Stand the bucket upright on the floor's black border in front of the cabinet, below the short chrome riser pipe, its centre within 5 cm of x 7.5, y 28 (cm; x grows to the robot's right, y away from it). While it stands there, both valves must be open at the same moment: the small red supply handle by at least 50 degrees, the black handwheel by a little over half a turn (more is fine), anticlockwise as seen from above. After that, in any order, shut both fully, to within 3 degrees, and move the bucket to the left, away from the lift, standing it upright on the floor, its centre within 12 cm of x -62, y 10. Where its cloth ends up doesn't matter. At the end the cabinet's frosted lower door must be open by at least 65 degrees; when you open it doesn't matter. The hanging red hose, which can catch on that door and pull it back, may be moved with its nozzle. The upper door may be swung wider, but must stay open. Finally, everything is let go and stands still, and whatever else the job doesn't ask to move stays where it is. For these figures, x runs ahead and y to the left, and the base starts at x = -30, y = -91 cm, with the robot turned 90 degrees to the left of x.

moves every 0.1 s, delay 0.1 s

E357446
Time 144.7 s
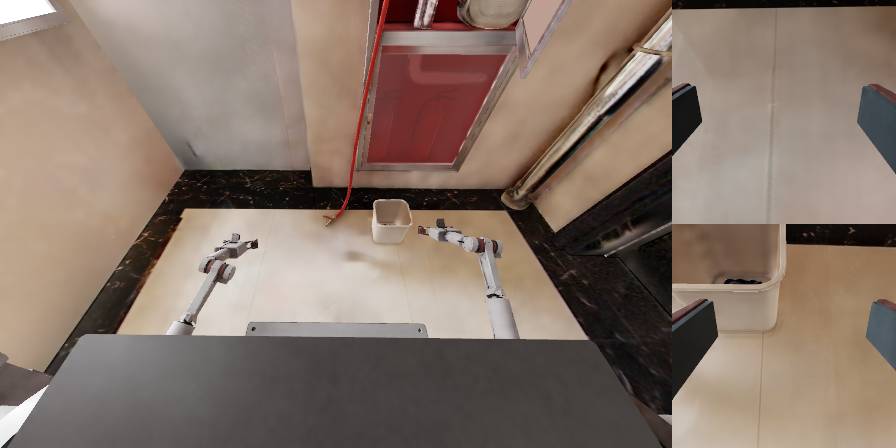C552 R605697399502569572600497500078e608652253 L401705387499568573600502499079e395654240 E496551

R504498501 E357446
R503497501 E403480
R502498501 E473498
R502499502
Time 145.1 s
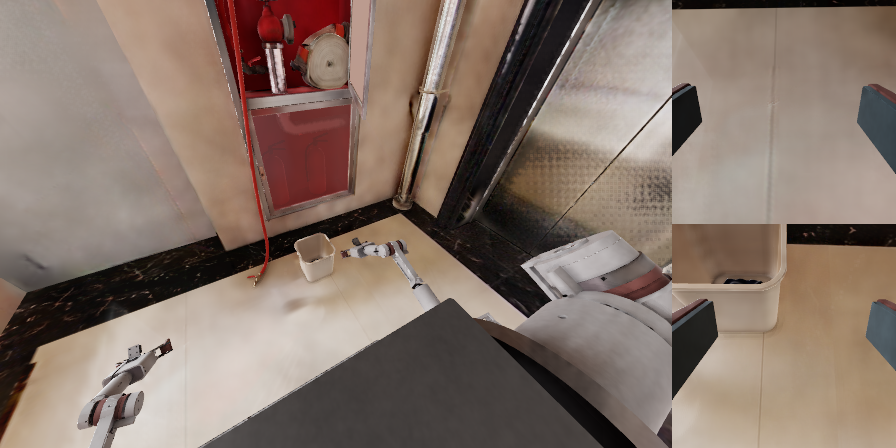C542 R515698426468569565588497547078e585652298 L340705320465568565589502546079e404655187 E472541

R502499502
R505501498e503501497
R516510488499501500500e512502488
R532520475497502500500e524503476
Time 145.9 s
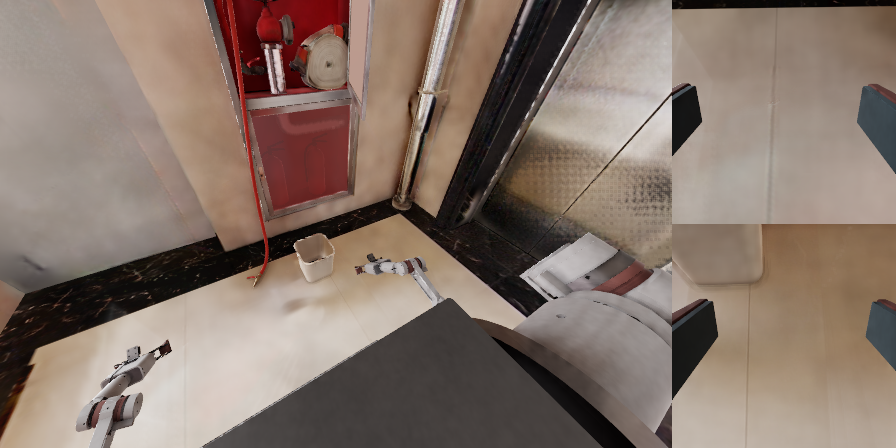C542 R535710407471574561590500543078e602652281 L339705319465568564589502547079e404655187 E472541

R570521430494502497500e558477441
R567514428494502496500e557469443
R561506429494501496500e554462447
R553499432494499497500e550457452
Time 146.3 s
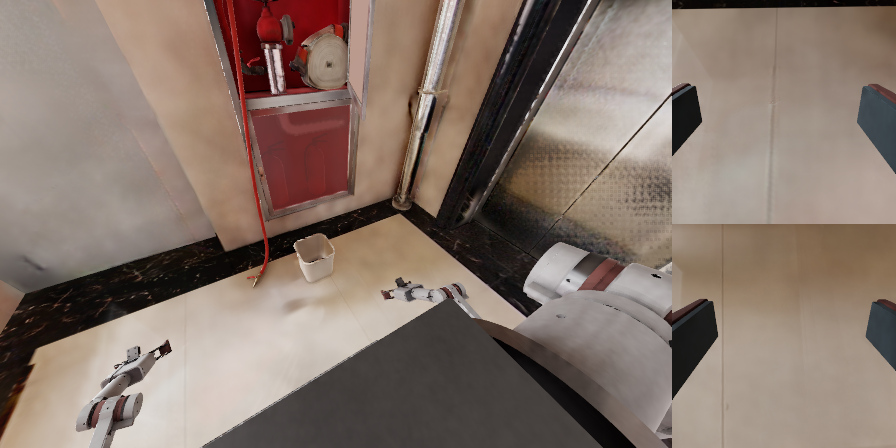C542 R562715378476579556592500540078e625642257 L339705319465568564589502546079e404655187 E472541

R545494438494499497500e544455459
R537492445495499497500e538456467
R527491455496498498500e530461475
R518492467496498499500e521471484
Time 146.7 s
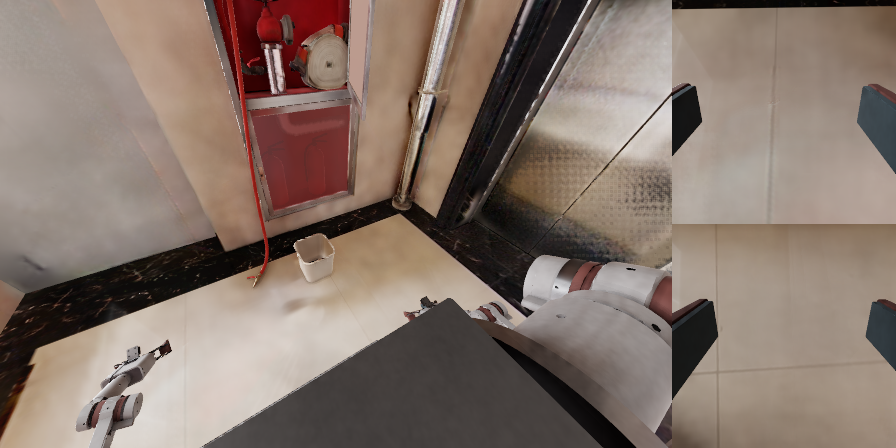C542 R579712353477584550591500541078e642625241 L339705319465568564589502546079e404655187 E472541

R511495481e512483491
R505499493e504494497
hold
hold
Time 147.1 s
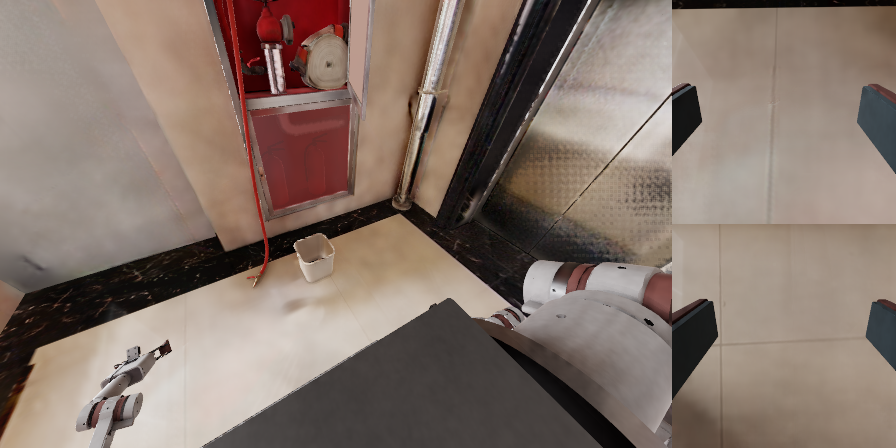C542 R583710346477585547591501542078e647617237 L339705319465568564589502546079e404655187 E472541

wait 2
B504503500
B509505500
B513507500
B516509500
B517509500
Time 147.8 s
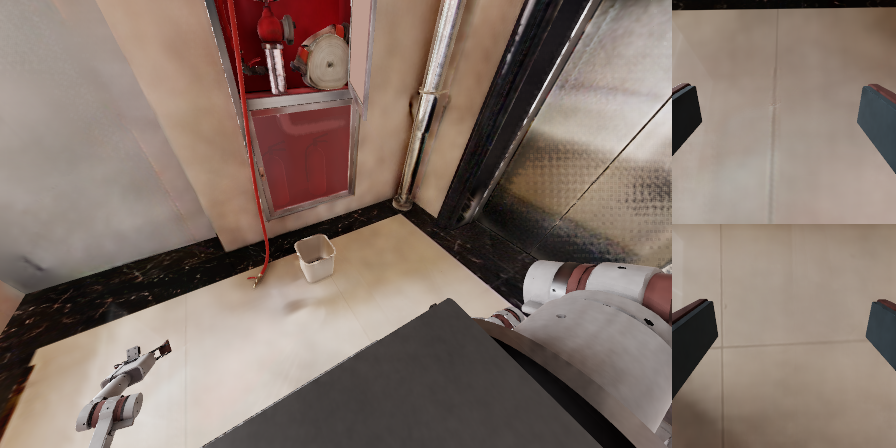C542 R582710347477585547591501542078e646617237 L339705319465568564589502547079e403655187 E472541

B517510500
B517510499
B517510499
B517510500
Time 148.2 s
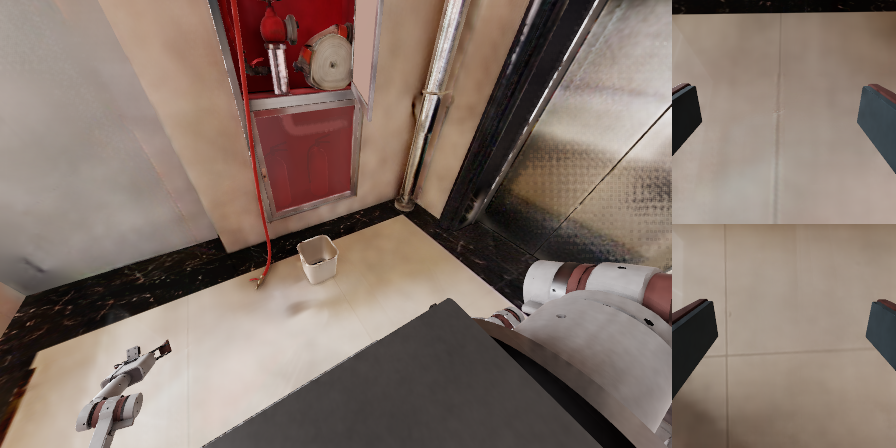C542 R586712348477585547590501543078e652619239 L343708319464568564588502547079e409657187 E472541

B517509500
B517509500
B517509500
B517510500
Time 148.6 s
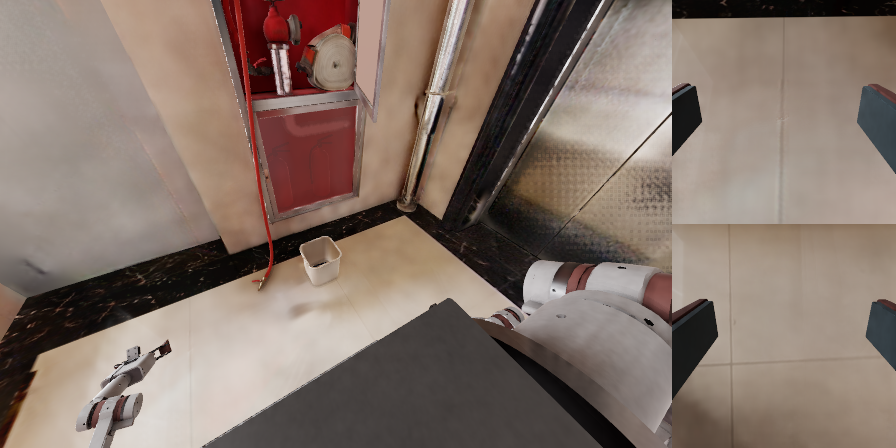C541 R583712348477585547591501542078e648619239 L340708320464568564588502547079e405657188 E472541

B517510500
B517510500
B517510499
B517509499
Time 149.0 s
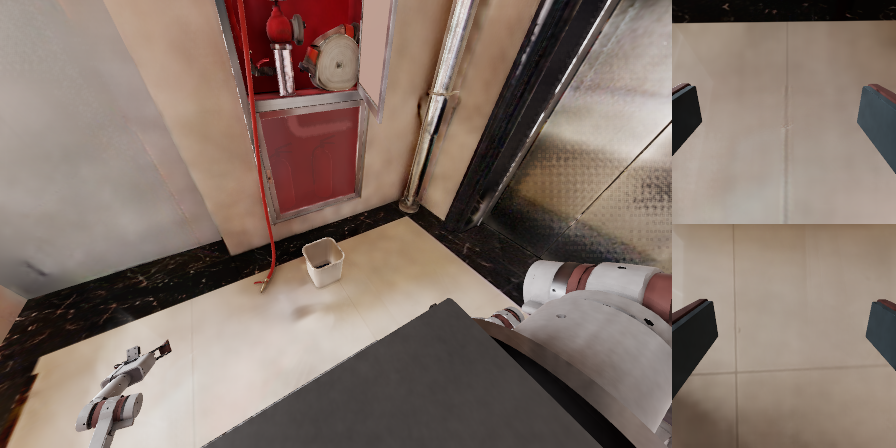C541 R582712350477585547590501543078e647619241 L339708321464568564588502547079e405657189 E472541

B517509500
B517509500
B517510500
B517510500
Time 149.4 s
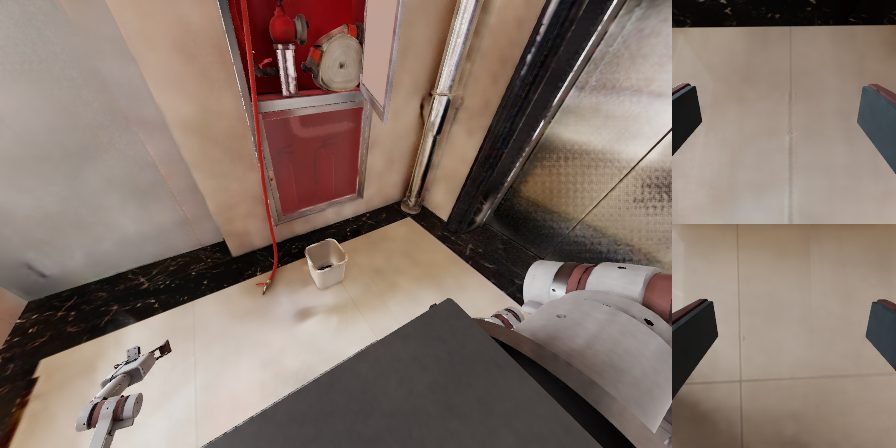C541 R585715350477585547591501542078e649623241 L341711322464568564588502547079e406660190 E472541

B517510500
B517510500
B516509500
B516509499
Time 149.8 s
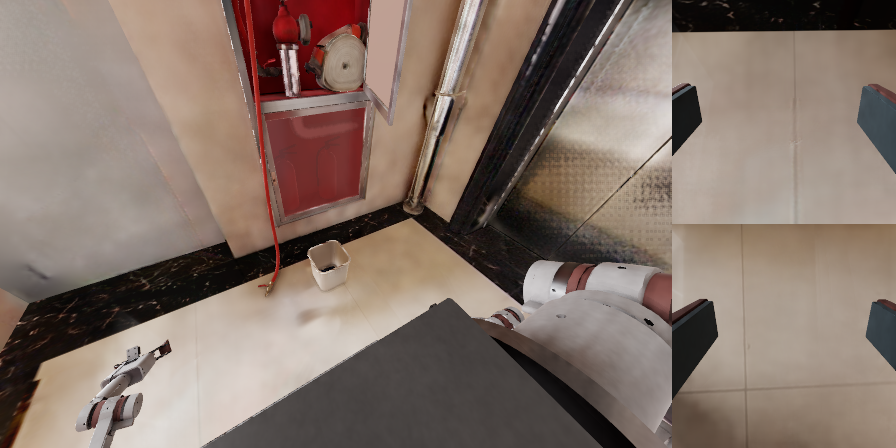C541 R578711350477585547591501542078e642618240 L334706322464568564588502547079e399656190 E472541

B516509499
B517510500
B517510500
B517510500
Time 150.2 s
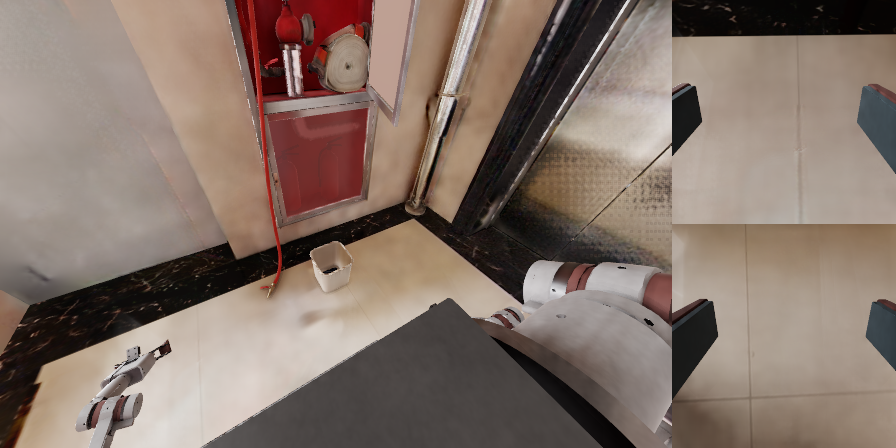C541 R584711349477585547591501542078e649619240 L341707321464568564588502547079e406656189 E472541

B517510500
B517509499
B517509500
B517509500
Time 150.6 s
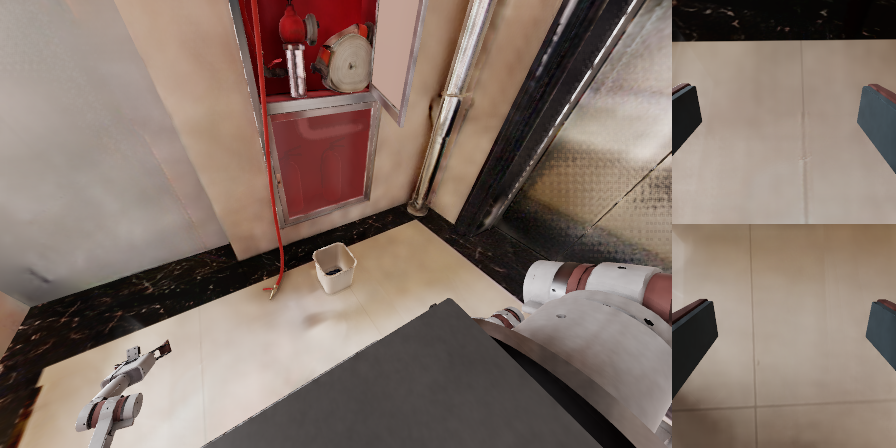C541 R582711344477585547591501542078e646618234 L338707318465568565589502546079e402656185 E472541

B517510499
B517510499
B517510500
B517510500
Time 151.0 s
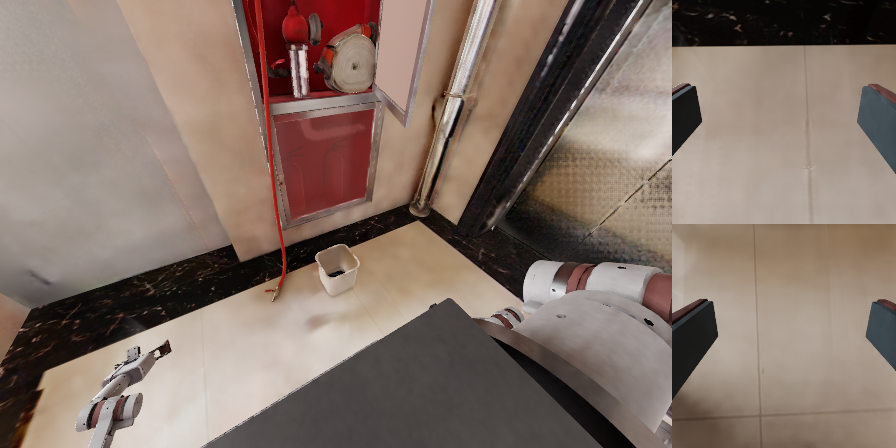C541 R582710350477585547591501542078e647617240 L339706321464568564588502547079e404655189 E472541

B517510500
B517510500
B517509500
B517509500
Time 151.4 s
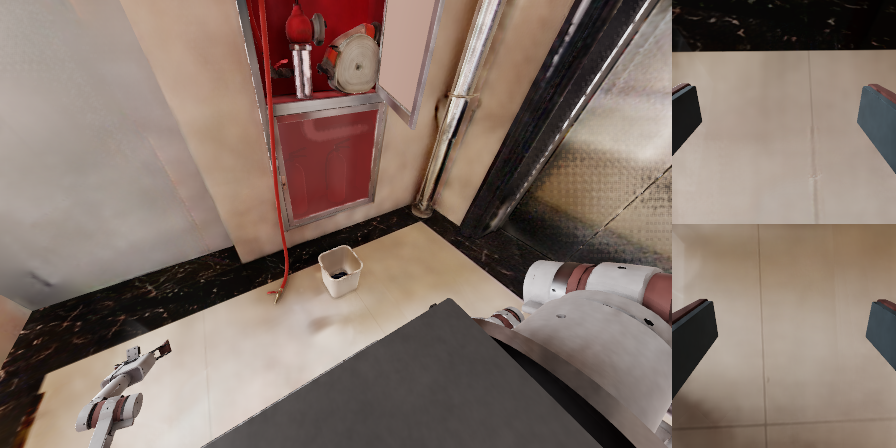C541 R583711352476585547590501544078e650618244 L341706320463568564587502548079e408656189 E472541

B517509499
B517510499
B517510500
B517510500
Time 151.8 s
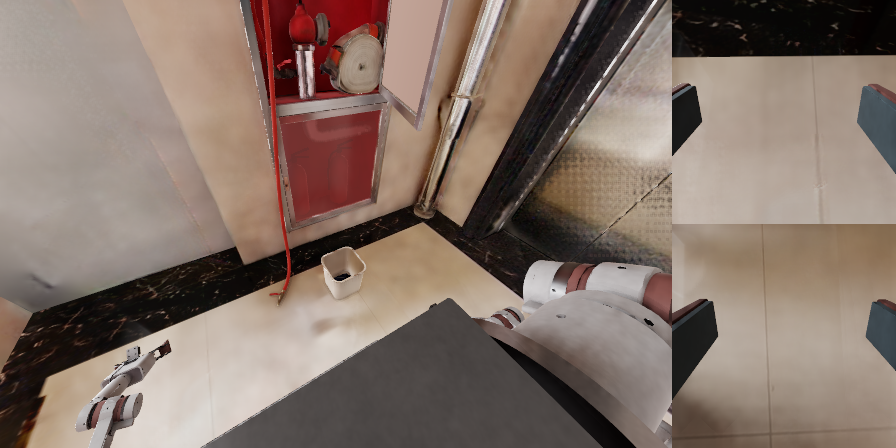C541 R582712350477585547591501542078e647619241 L339708322464568564588502547079e404657190 E472541

B517510500
B517509500
B517509500
B517509500
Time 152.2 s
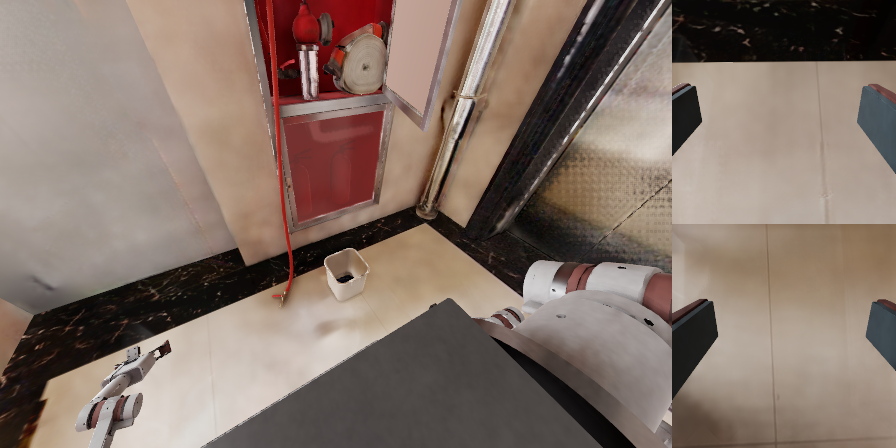C541 R583711349477585547590501543078e648618240 L340706320464568564588502547079e406655188 E472541

B517510500
B517510499
B517510499
B517510500
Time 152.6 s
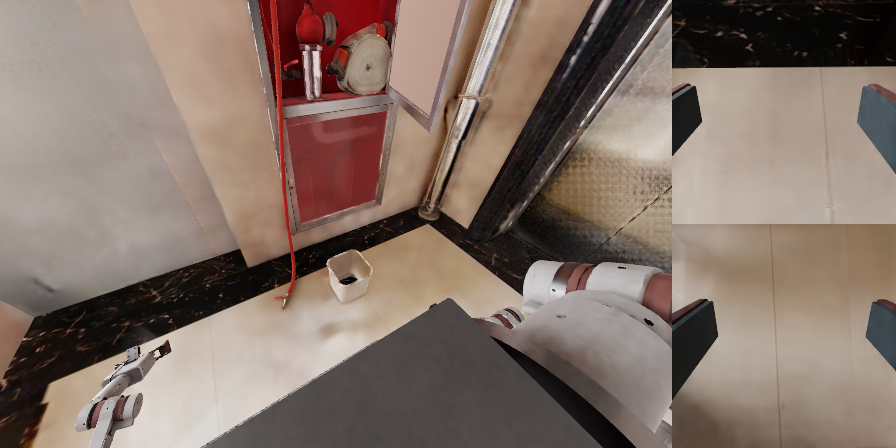C541 R584710350477585547590501543078e649617241 L341706321464568564588502547079e407655189 E472541

B517510500
B517509500
B517509500
B517509500
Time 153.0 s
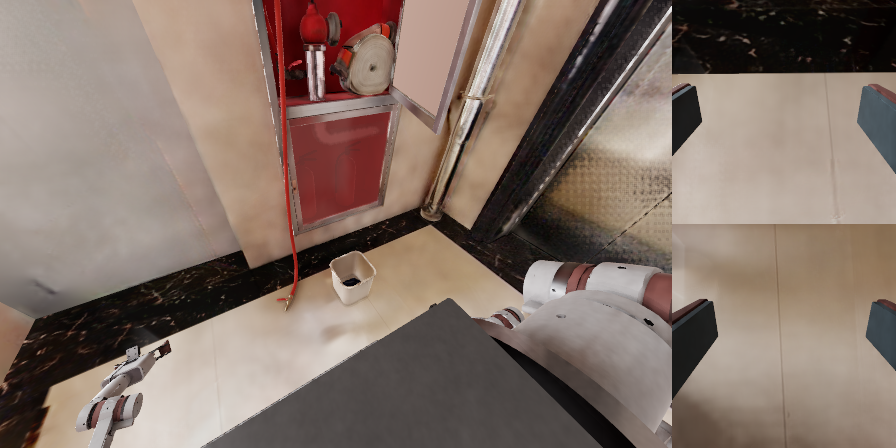C541 R584711350477585547591501542078e649618240 L341706322464568564588502547079e406655189 E472541

B516510499
B516510500
B517510500
B517510500
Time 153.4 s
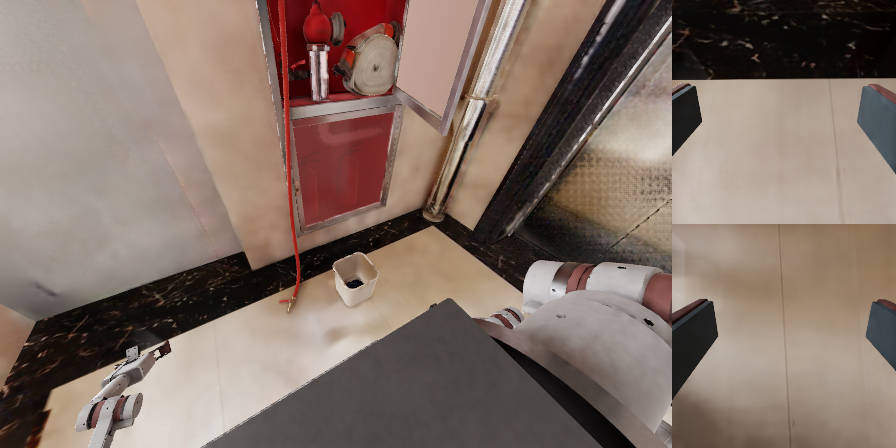C541 R581711351477585547590501543078e647618242 L338706321464568564588502547079e404655190 E472541

B517509499
B517509499
B517509500
B517510500
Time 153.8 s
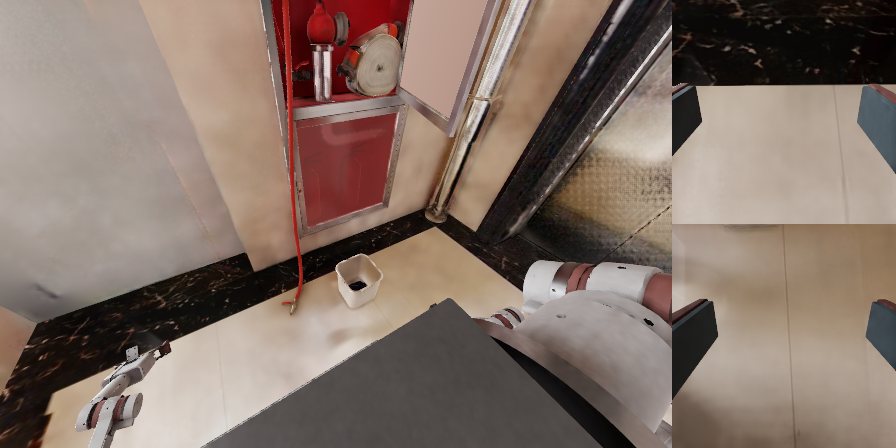C542 R580713343477585547591501542078e644621234 L336709315464568564588502547079e401658183 E472541

B517510500
B517510500
B517510500
B517510500
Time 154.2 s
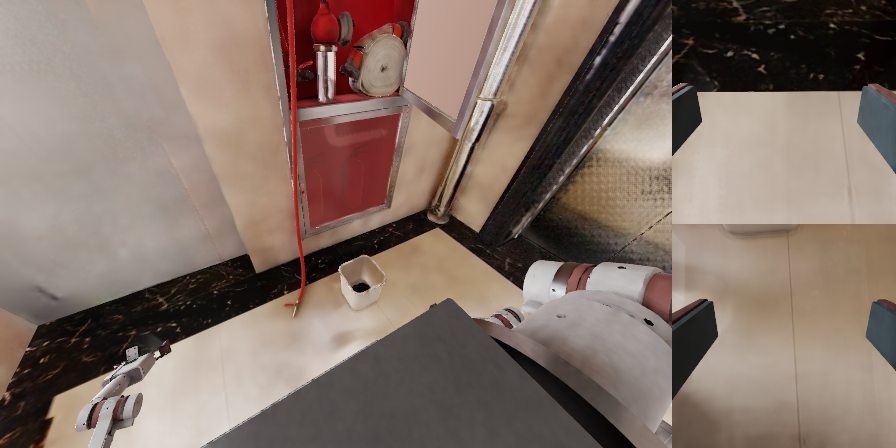C541 R586715349477585547591501542078e651622239 L343710320464568564588502547079e409659188 E472541

B517509499
B517509499
B517509500
B517510500
